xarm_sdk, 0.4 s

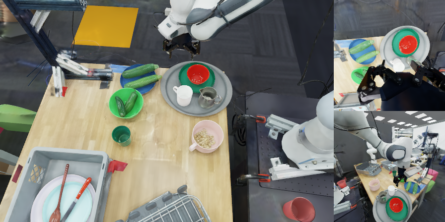R 505 -296 194, -4 2 -100, -100 4 4, 88. Camera 480 323 909, 6 -45 -89, -99 -14 0
arm.set_servo_cartesian([505.3, -295.6, 193.5, 177.7, 0.9, -92.3])
arm.set_gripper_position(850)

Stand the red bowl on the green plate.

arm.set_servo_cartesian([485.5, -286.8, 200.7, 179.9, 0.4, -91.9])
